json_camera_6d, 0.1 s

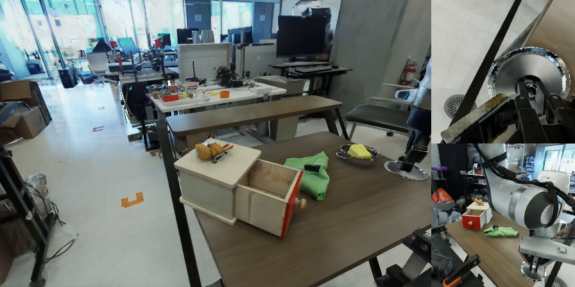R 541 61 591, 3 89 45, -63 37 -68, 17. Camera 353, -3 -89 -45
{"arm": {"position": [0.541, 0.061, 0.591], "rotation": [0.776, 0.268, -0.571, -0.631, 0.368, -0.683], "gripper": 0.017}}

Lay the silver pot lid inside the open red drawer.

{"arm": {"position": [0.539, 0.037, 0.574], "rotation": [0.776, 0.264, -0.573, -0.631, 0.362, -0.686], "gripper": 0.000}}
